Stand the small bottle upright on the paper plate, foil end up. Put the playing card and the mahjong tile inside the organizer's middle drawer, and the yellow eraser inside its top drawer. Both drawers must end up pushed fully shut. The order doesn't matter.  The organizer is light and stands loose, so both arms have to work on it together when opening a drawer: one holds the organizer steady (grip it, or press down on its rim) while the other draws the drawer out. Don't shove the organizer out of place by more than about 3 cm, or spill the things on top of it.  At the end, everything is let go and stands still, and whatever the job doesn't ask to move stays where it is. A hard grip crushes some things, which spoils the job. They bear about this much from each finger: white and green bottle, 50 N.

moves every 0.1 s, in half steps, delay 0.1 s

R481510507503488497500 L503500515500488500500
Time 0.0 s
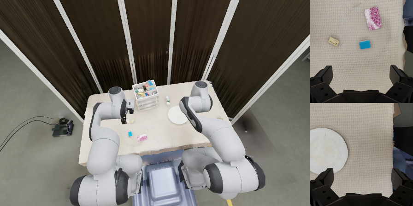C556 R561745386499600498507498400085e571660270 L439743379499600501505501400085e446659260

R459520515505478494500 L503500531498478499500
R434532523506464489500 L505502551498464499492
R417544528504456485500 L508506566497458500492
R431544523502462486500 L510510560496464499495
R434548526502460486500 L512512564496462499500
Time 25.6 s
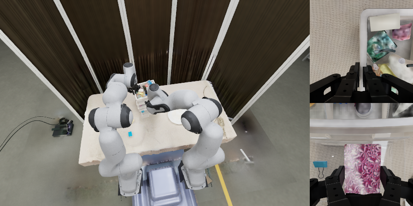C556 R486778432492597522595501532052e553660338 L447762452500600500594500533005e440663338

R501500496
hold
hold
hold
hold
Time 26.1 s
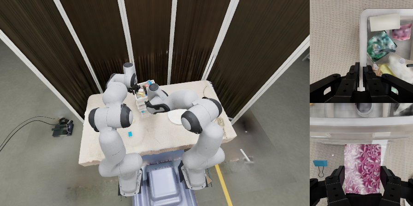C556 R487778432493597521595500532052e553660338 L447762452500600500594500533005e440663338

hold
R500518500
R500536500
R500548503
R499554507
R496550517
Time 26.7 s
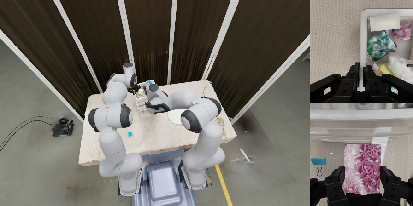C556 R487781431493598519595501533052e553661340 L447762452500600500594500533005e440663338

R494546523507500501490
R494542523507500501490
R492538522507500501490
R493534518507500501490
R493526515509500502490
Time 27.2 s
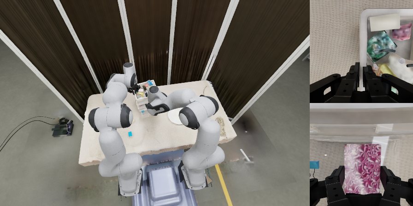C556 R487789432493598517594501533052e552664345 L447762452500600500594500533005e440663338

R494524513510500500490
R495522512508500499490
R495522512508502499490
R495522512507502501490
R495520512509500502490
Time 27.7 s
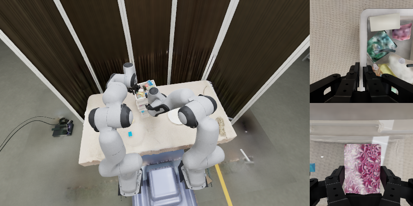C556 R487793432493598518595501533052e551665348 L447762452500600500594500533005e440663338

R495516512509500502490
R495510512507500501490
R497506510507500501490
R497504510507500501490
R497502510507500501490
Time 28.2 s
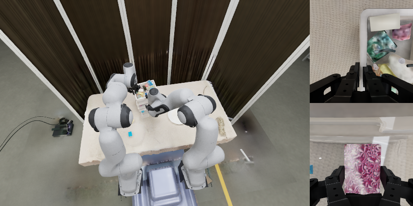C556 R486795432493598518595501533052e551666349 L447762452500600500594500533005e440663338

R497502510507500501490
R496504507507500501490
R497504503
hold
hold
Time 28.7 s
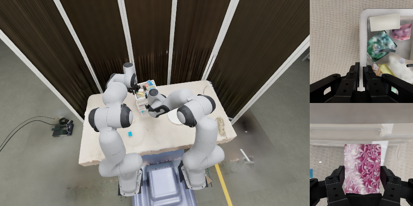C556 R486795434493597521594500533052e550667349 L447762452500600500594500533005e440663338

hold
R504498498
R504498498
R503498497
R503498497
R503498497
R503498497
R501498498
R501496498
R501496498
R501496498500500500517
R501496498500500500517
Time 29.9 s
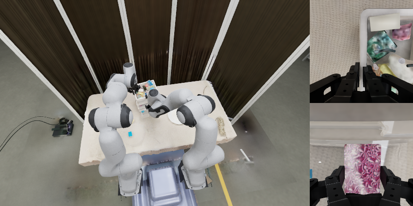C556 R486796434492597521595500533052e550667350 L447762452500600500594500533005e440663338

R501496498500500500517
R501496498500500500508
R503470497
R504446493
R505412488
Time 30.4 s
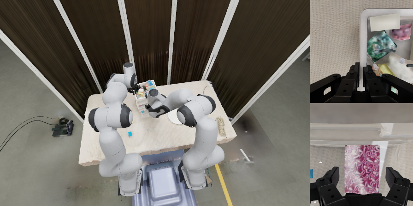C556 R486794434492597522595500533069e550666348 L447762452500600500594500533005e440663338

R507386479
R487390450497500497500
R464402424498500499500
R447440404498500499500
R441474396497502500500
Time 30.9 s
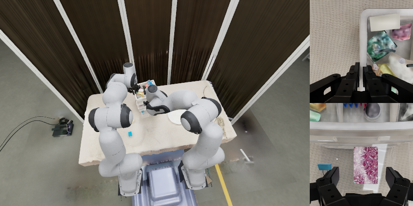C556 R483776431492596526595500532069e553659337 L447762452500600500594500533005e440663338

R440496401499504502500
R458506426
R458508434
R455508439503502500500
R446508434504502501500
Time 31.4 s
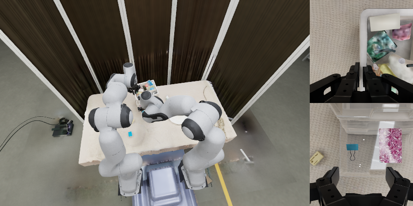C556 R472774415491596526595500532069e551657329 L447762452500600500594500533005e440663338

R452506445
R449512439506502502500
R448516441506502502500
R443522434506504502500
R451520446
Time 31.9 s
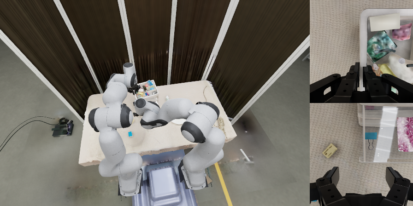C556 R464776404491595530595499531069e549657327 L447762452500600500594500533005e440663338

R447526445503502503500
R444534446505502504500
R438544440
R446542453
R444548451500502503500
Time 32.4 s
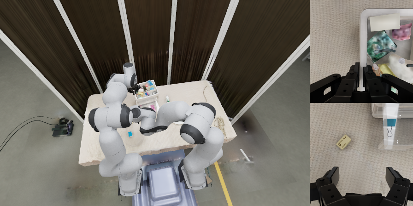C556 R455779392491594534595499530069e546657326 L447762452500600500595500533005e440663338

R442550454502502504500
R433556449505504504500
R440548463
R442546467
R445542475502502501500
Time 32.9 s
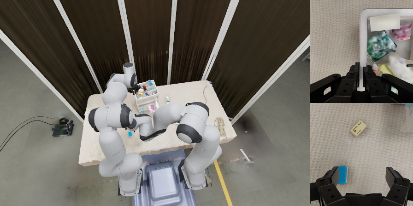C556 R448786381489592537596500529069e541659329 L447762452500600500595500533005e440663338

R450538482
R454536483
R461532488501504498500
R464528493
R470526499504504498500
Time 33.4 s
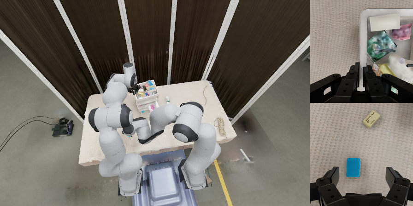C556 R442791374487592537596502529069e537662331 L447762452500600500595500533005e440663338

R472524500504504498500
R473522501503504497500
R473522501504504495500
R475520502504504495500
R476518504
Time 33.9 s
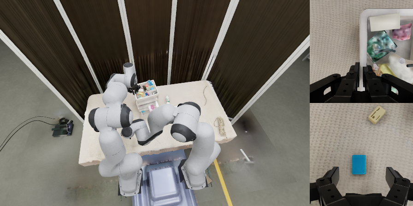C556 R439793372487592538596502529069e534663332 L447762452500600500595500533005e440663338

R481516507
R483514512
R486512514
R486512514
R487512510
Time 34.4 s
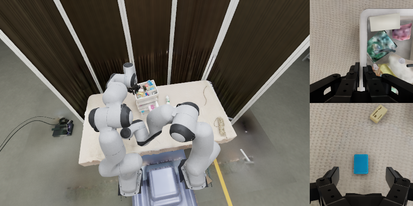C556 R438794371488591539596501528069e533664332 L447762452500600500595500533005e440663338

R489510504
R493506502
hold
hold
R503496500
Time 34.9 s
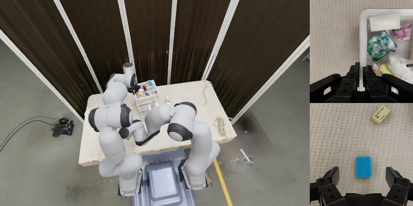C556 R436796372489591539596500527069e531666334 L447762452500600500595500533005e440663338

R504496498
R504496498
R504496498
R504496498
R504496498
R504496498
R504496498
R505516504
R505536509
R505552512
R501564511
R495556506
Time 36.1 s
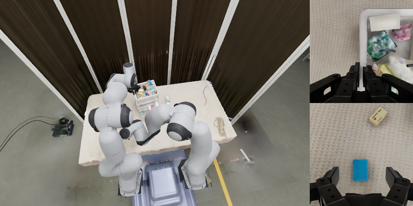C556 R438799374490591541596498527069e530667334 L447762452500600500595500533005e440663338

R486552504495498503500
R479544503493498505500
R478540505495498506500
R479534503496498505500
R480532502496498505500
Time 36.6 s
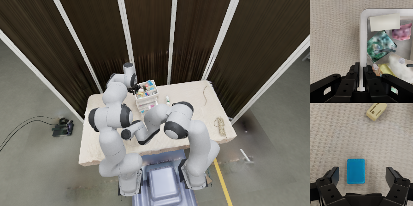C556 R439805375491591541596498527069e527670337 L447762452500600500595500533005e440663338

R479532501495498503500
R479534501495498503500
R479534503495498503500
R482532503495498506500
R482528500495498506500
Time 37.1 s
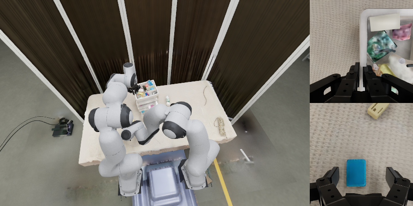C556 R439808376491591541596497527069e525672338 L447762452500600500595500533005e440663338

R482522500495498506500
R483518499495500503460
R483514499495500503460
R483514499495500503460
R486514498495500503460
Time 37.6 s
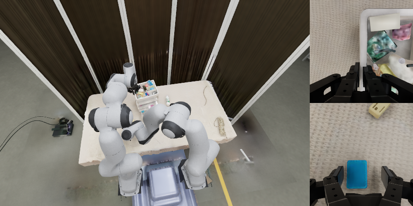C556 R438810376490591541596498527051e524673339 L447762452500600500595500533005e440663338

R491512498496500502460
R496506499497500500462
R498504499500500500470
R498504499498500499470
R500504497498500499470
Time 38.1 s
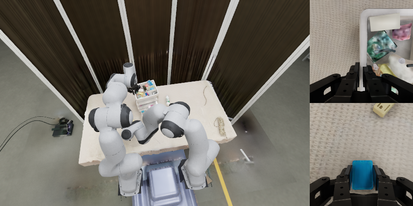C556 R436811376489591539596500528030e523674340 L447762452500600500595500533005e440663338

R501504498
R501504498
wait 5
R501476498
R501448498
R514406514
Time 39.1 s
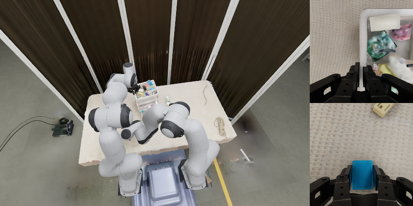C556 R436811376489592538596500527030e524673340 L447762452500600500595500533005e440663338

R527364530
R555342559506496502490
R562370551508496499490
R585378557508496496490
R595388558505496497490
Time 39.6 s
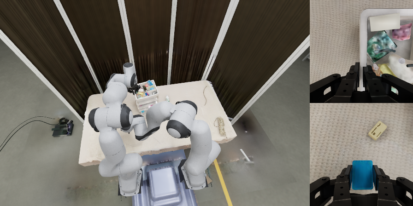C556 R437794385487592537596502528030e532667337 L447762452500600500595500533005e440663338

R601384566504496498490
R600394570504496498490
R597406565507496498490
R590422554505496497490
R571444527505496497490
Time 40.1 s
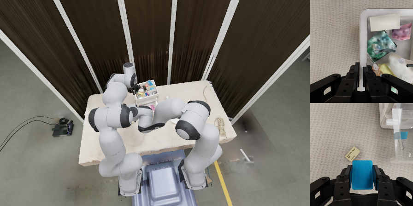C556 R450778400487592537596502529030e543660332 L447762452500600500595500533005e440663338

R569456529504496498490
R573464534504496498490
R580466548
R572470539
R572474544505498497490
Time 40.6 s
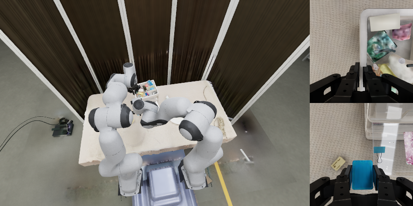C556 R459773411487592537595502530030e548658330 L447762452500600500595500533005e440663338

R574478546504496498490
R579480552504496498490
R566482536
R564498535
R558516533
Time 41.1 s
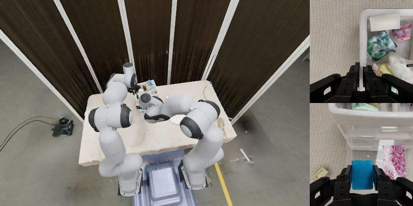C556 R469772422486592537595501531030e550658332 L447762452500600500595500533005e440663338

R545542521
R534560512
R522550502
R512548495
R506536492
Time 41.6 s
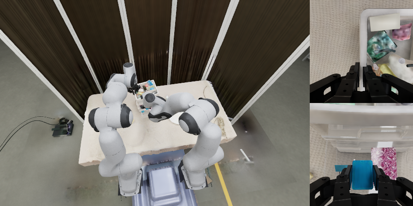C556 R475782427486592536595501532030e550661338 L447762452500600500595500533005e440663338

R504530493
R502522494
R503516497
R503510500
R502506501
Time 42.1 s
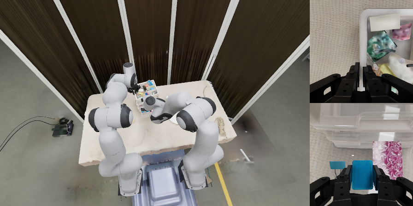C556 R476789426487592536595501532030e548663342 L447762452500600500595500533005e440663338

R502506501
R502506501
R503506500
hold
R501494498
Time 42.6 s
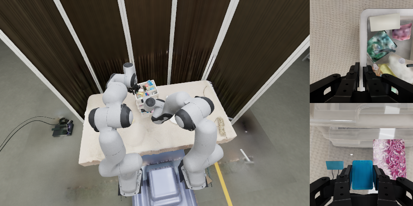C556 R476793426487592536595501532030e547664344 L447762452500600500595500533005e440663338

R500488500
R501486498
R501486498
R503486497
R504488498
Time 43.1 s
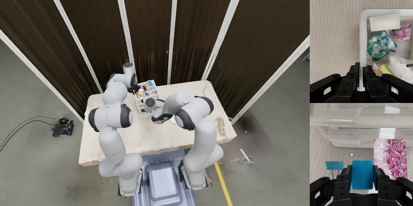C556 R475793426487592537595501532030e546665345 L447762452500600500595500533005e440663338

R504488498
R504488498
R504488498
R505490497
R505494497
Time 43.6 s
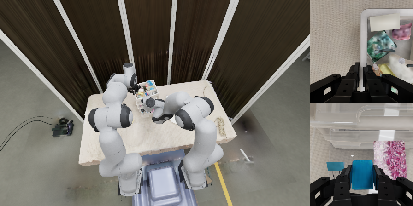C556 R475792427486591538595501532030e547665344 L447762452500600500595500533005e440663338

R505500494
R506504492
R505504494
R504502495
hold
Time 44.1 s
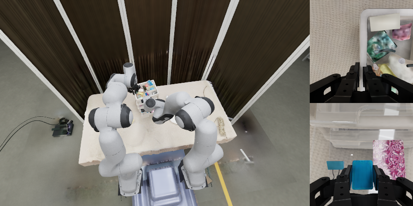C556 R476791426487591539595500532030e547664344 L447762452500600500595500533005e440663338

hold
hold
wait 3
R502500501500500500514
R502500501500500500514
R500500500500500500514
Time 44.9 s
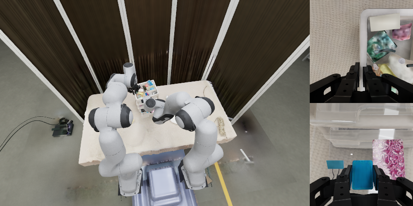C556 R476791426487591539595500532033e547664343 L447762452500600500595500533005e440663338

R500500500500500500508
R500474500
R500448500
R501414498
R504388493
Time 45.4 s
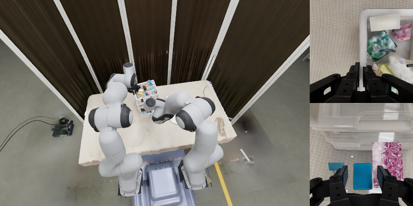C556 R475788427486591539595501532044e548663341 L447762452500600500595500533005e440663338

R513402462500498497490
R522426430503496497490
R526460418501496498494
R531494406501498498483
R532514405500500500483
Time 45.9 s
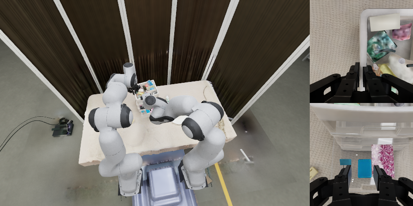C556 R476773420486590542595500532033e553656328 L447762452500600500595500533005e440663338

R528524401503500503485
R519520424505498504494
R505534431505498504483
R493548440506498505483
R486564439508498506487
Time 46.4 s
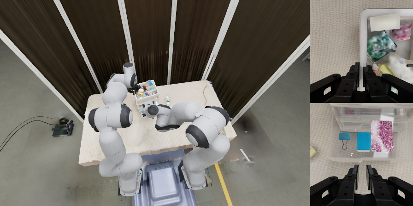C556 R481777406487589544595498532008e555654321 L447762452500600500595500533005e440663338

R469578462505500507500
R455590489501500508500
R450574508498500506500
R443556546496500505500
R440538575
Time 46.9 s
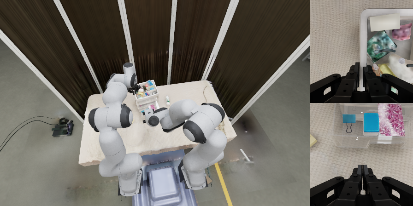C556 R480788399485586548595498532001e553656327 L447762452500600500595500533005e440663338

R450524570
R452520580
R457520586
R464520572
R462520580
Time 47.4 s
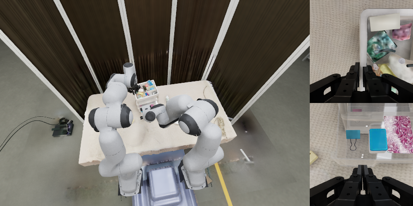C556 R473789411484586549595500531001e549660337 L447762452500600500595500533005e440663338

R461520585
R464518572
R466518573
R467518568
R466518566
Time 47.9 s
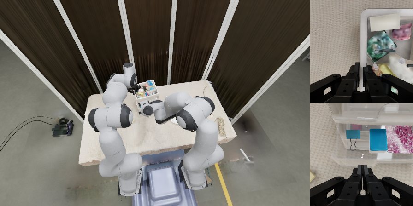C556 R469790422484586549595499531001e548664344 L447762452500600500595500533005e440663338

R472518549
R474518544
R477518541
R477518538
R479516532
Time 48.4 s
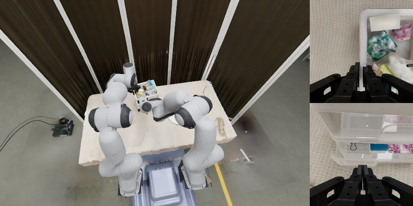C556 R467790429484586549595499532001e547667348 L447762452500600500595500533005e440663338

R480516530
R481516529
R480516530
R480516530
R481516529
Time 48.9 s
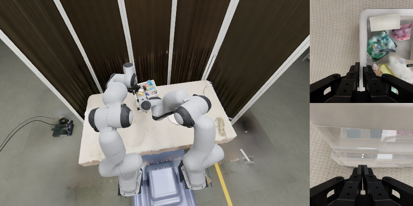C556 R466790433484586549595499532001e546668350 L447762452500600500595500533005e440663338

R484516523
R486516517
R487516513
R488514511
R487512510
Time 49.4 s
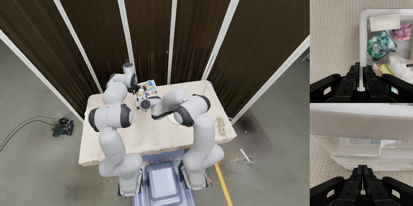C556 R465791435485586548595499532001e546670352 L447762452500600500595500533005e440663338

R489510507
R493506505
R495502503
hold
L503500497
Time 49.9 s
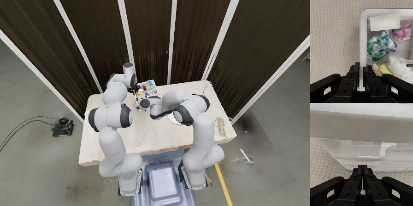C556 R463792435484587547595500532001e546671354 L447762452500600501594500533005e440663338

L503500497
L503500497
L503500497
R508500478502500501530 L503500497
R516500453502500501530 L503500497
R518478444503500503540 L503500497
R519452440506500502540 L503500497
